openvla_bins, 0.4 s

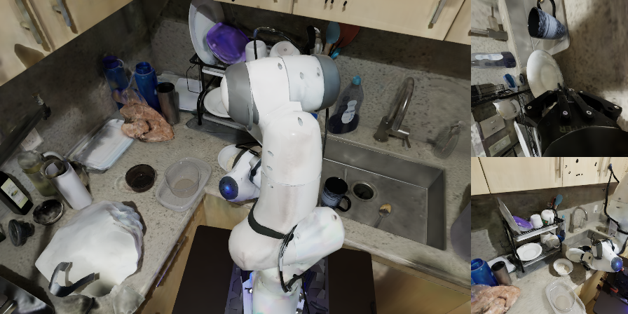R 144 96 1190, 48 2 87, -43 87 22, 8. Camera 997, -1 -66 -75

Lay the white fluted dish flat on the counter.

128 128 128 128 128 128 0
